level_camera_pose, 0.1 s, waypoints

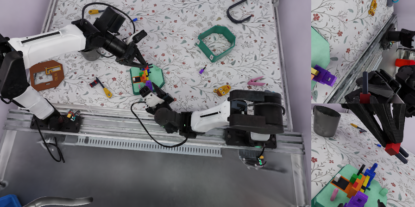R -16 747 305, -44 19 88, 78 -40 48, 35. L -43 687 373, 78 56 -29, 47 -82 -32, 10. Camera 854, 0 95 31, 100 -1 0
R496687326456519588578460548035 L489672343578556471547418468010

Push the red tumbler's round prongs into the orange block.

R493690317455532583587493550036 L485678342576564485539437433000
